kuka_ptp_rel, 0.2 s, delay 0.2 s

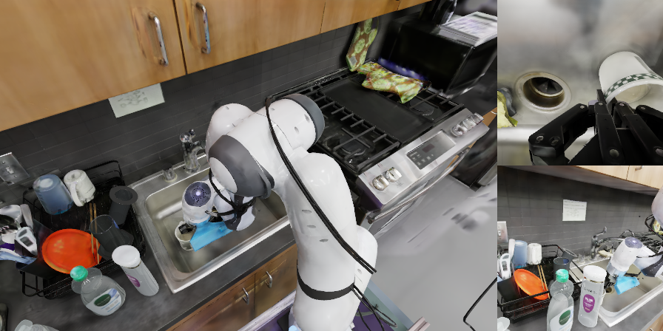R joints 22 22 -13 -140 -82 182 92, 471 146 68, 31 1 -95, -1 100 0, 9. Camera -93 278 972, 58 -37 -72, -54 -84 0

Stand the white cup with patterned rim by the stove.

PTP_REL {A1 -8.01, A2 -5.88, A3 8.97, A4 -4.48, A5 14.42, A6 -3.56, A7 -15.20}
GRIP(0.4)
